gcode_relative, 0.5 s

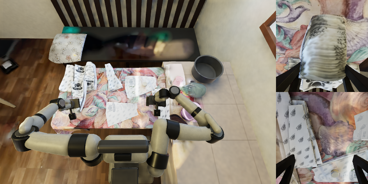R 307 -187 185, -1 1 -100, 5 100 1, 89. L 337 413 122, 31 7 -95, -20 98 0, 58. Camera -33 -41 1143, 42 -2 -91, -2 -100 2

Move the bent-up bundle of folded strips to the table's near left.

T2 G91 G1 X-100.7 Y58.7 Z-12.3 A-0.2 B0.2 C1.3 S17.5
